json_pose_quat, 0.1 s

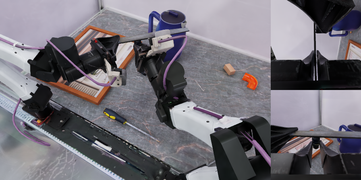R 253 22 286, 60 75 27, 79 -61 -5, 19. L 225 83 302, 91 -42 1, 1 0 -100, 5. Camera -205 -227 716, 54 31 -78, 50 -87 0
{"right": {"position": [0.253, 0.022, 0.286], "rotation": [0.363, -0.551, -0.248, -0.709], "gripper": 0.019}, "left": {"position": [0.225, 0.083, 0.302], "rotation": [0.383, -0.380, 0.593, -0.598], "gripper": 0.005}}

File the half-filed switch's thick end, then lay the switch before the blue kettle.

{"right": {"position": [0.271, 0.003, 0.288], "rotation": [0.364, -0.552, -0.224, -0.716], "gripper": 0.000}, "left": {"position": [0.225, 0.080, 0.302], "rotation": [0.376, -0.372, 0.600, -0.600], "gripper": 0.000}}
